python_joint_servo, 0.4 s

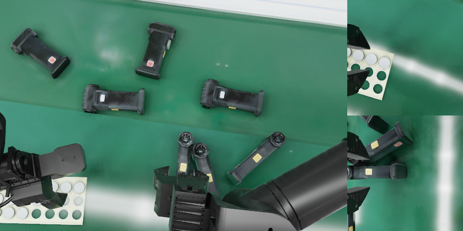R joints -78 -27 116 -145 52 35 97, 230 0 104, 35 1 -94, -2 100 0, 51. L joints 65 98 45 -151 85 75 15, 171 267 57, 0 0 -100, -93 -37 0, 37. Camera 157 6 810, 27 4 -96, 14 -99 0
right.servo_j([-1.355, -0.463, 2.028, -2.522, 0.914, 0.610, 1.685])
right.gripper.move(0.051)
left.servo_j([1.137, 1.715, 0.792, -2.635, 1.485, 1.306, 0.255])
left.gripper.move(0.037)

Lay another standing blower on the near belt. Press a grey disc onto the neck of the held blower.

right.servo_j([-1.368, -0.438, 2.092, -2.486, 0.910, 0.613, 1.629])
right.gripper.move(0.035)
left.servo_j([1.187, 1.739, 0.755, -2.604, 1.408, 1.251, 0.248])
left.gripper.move(0.038)
